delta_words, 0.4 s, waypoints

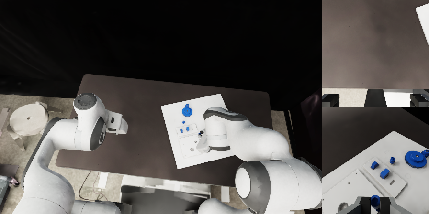R 225 1078 371, -49 82 29, 51 1 86, 10. L -223 879 315, 0 100 1, 99 0 -10, 78. Camera 1189, 1 90 44, 100 -1 0

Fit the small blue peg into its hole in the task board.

R left 10 down 40 near 19 tipaway 6 tipleft 10 close 10 L open 1
